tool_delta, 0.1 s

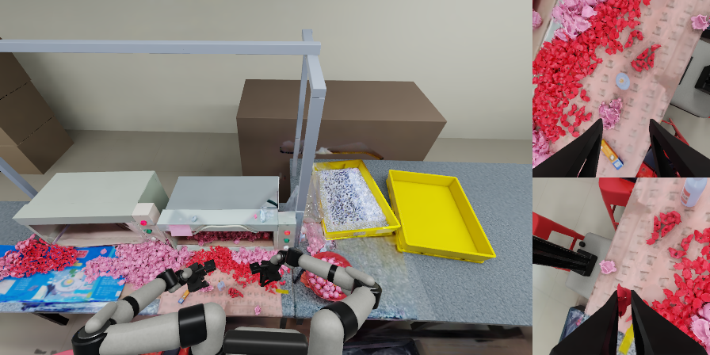R -26 1126 420, -45 80 -39, -37 24 90, 12. L -277 1083 420, 38 90 20, 37 4 -93, 47. Camera 1255, -1 72 70, 100 1 0

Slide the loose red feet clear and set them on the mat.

R510518525492461475495 L448471505495485483501
